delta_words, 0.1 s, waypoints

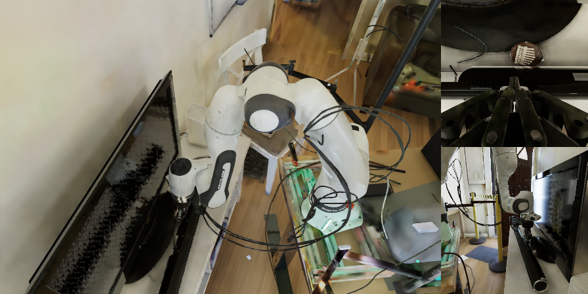R -151 1129 538, -6 100 1, 21 1 98, 0. Camera 1223, 0 79 62, 100 0 0

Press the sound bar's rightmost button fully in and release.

R right 6 down 11 tipaway 0 close 1
